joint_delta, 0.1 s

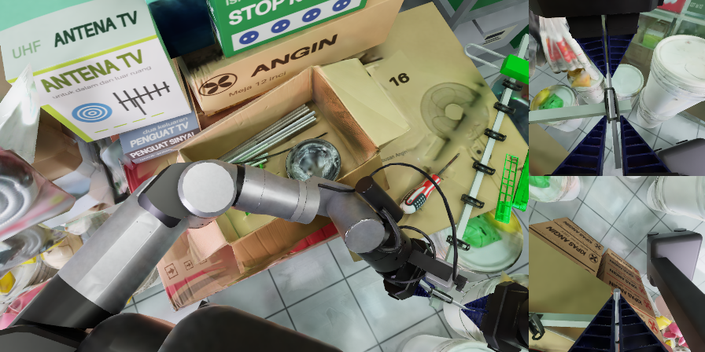R joints -50 -113 66 -113 -112 56 16, 254 -410 29, 1 8 -100, -99 10 0, 6. L joints -93 7 -89 -64 136 25 151, 266 -329 29, -22 -82 -53, -97 25 0, 19. Camera 180 -1 764, 27 10 -96, 33 -94 0

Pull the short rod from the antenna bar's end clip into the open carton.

R500500500500500500500494 L498500498499500499497488
